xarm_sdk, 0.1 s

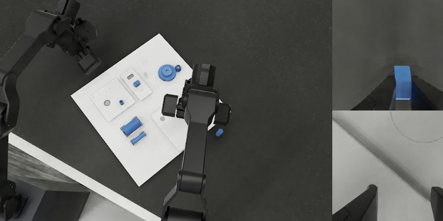R 443 -172 77, 21 4 -98, 17 -98 0, 32. L 522 234 45, 20 -12 -97, -52 -86 0, 7. Camera 185 -180 897, 27 11 -96, 34 -94 -1
right.set_servo_cartesian([443.3, -172.2, 77.2, -179.9, -12.5, 10.0])
right.set_gripper_position(313)
left.set_servo_cartesian([521.8, 234.2, 44.7, 180.0, -13.8, -31.0])
left.set_gripper_position(65)

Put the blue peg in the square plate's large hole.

right.set_servo_cartesian([422.0, -245.9, 75.3, -180.1, -13.5, 0.7])
right.set_gripper_position(315)
left.set_servo_cartesian([521.9, 234.2, 44.5, 180.0, -13.7, -31.0])
left.set_gripper_position(0)
